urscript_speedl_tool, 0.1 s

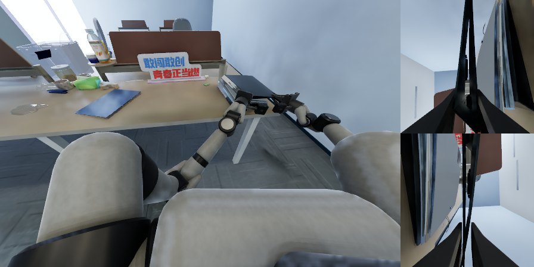R 394 293 561, -49 0 87, 6 -100 3, 10. L 235 276 531, 51 7 86, -8 100 -4, 24. Base. Camera 383, 0 72 69, 100 0 0

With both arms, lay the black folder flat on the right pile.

speedl(in_tool([-0.011, 0.037, 0.003, -0.09, 0.02, -0.01]), a=5) # right
rq_move(255) # right
speedl(in_tool([0.003, -0.025, 0.010, 0.05, -0.04, 0.00]), a=5) # left
rq_move(255) # left
set_base([0.000, 0.000, 0.00])
